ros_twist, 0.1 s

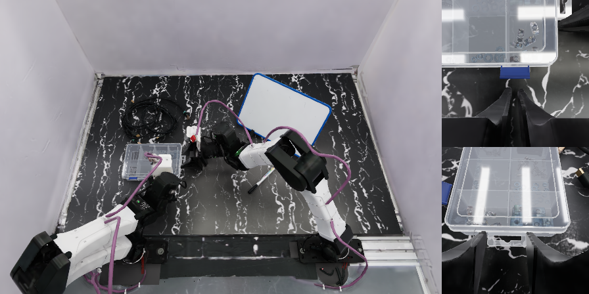R 308 165 43, -1 97 -25, 100 1 -1, 42. L 210 217 35, 79 2 -61, 1 -100 -2, 8. Camera -182 29 957, 51 0 -86, 0 -100 -1

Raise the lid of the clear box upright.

right_twist: {linear: {x: 0.000, y: 0.000, z: 0.000}, angular: {x: 0.00, y: 0.00, z: 0.00}}
right_gripper: {position: 0.030}
left_twist: {linear: {x: 0.031, y: 0.004, z: 0.034}, angular: {x: 0.00, y: 0.00, z: 0.00}}
left_gripper: {position: 0.007}
